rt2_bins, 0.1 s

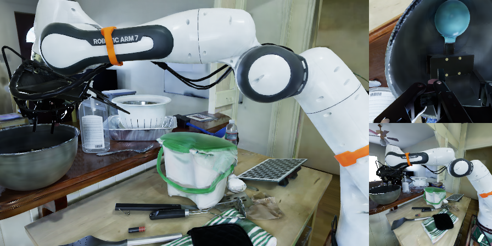R 723 405 316, 35 10 -93, 41 88 24, 40. Camera 7 617 518, 64 -72 -27, -74 -67 2

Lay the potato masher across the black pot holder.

0 128 128 128 128 129 128 140
